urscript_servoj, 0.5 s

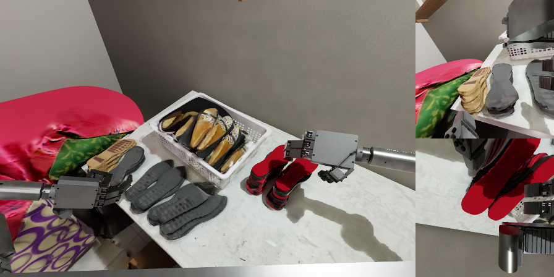R joints -89 50 -101 112 103 -46 85, 455 -350 190, 29 -13 -95, -77 -62 -15, 83, tips -59 -46 147, -84 -141 146, -59 -160 143, -6 -90 64. L joints -93 -74 -129 89 -73 -118 -11, 450 389 118, 81 33 -48, 33 -94 -9, 129, tips -61 47 147, -95 192 126, -73 218 120, -11 105 32. Torso joints 15. Base. Camera 58 -2 733, 69 -1 -72, -2 -100 -1
servoj([-1.5537, 0.8651, -1.7621, 1.9483, 1.7993, -0.7972, 1.4772]) # right
rq_move(84) # right
set_thumb([-0.059, -0.046, 0.147]) # right
set_index([-0.084, -0.141, 0.146]) # right
set_middle([-0.059, -0.160, 0.143]) # right
set_ring([-0.006, -0.090, 0.064]) # right
servoj([-1.6182, -1.2878, -2.2593, 1.5462, -1.2691, -2.0624, -0.1935]) # left
rq_move(0) # left
set_thumb([-0.061, 0.047, 0.147]) # left
set_index([-0.095, 0.192, 0.126]) # left
set_middle([-0.073, 0.218, 0.120]) # left
set_ring([-0.011, 0.105, 0.032]) # left
set_torso([0.015])
set_base([0.000, 0.000, 0.0000])

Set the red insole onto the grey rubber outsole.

servoj([-1.5979, 0.7197, -1.7396, 2.1225, 1.7591, -0.7472, 1.6535]) # right
rq_move(67) # right
set_index([-0.085, -0.143, 0.146]) # right
set_middle([-0.061, -0.162, 0.144]) # right
set_thumb([-0.062, 0.047, 0.147]) # left
set_middle([-0.074, 0.219, 0.119]) # left
set_base([0.000, 0.000, -0.0001])
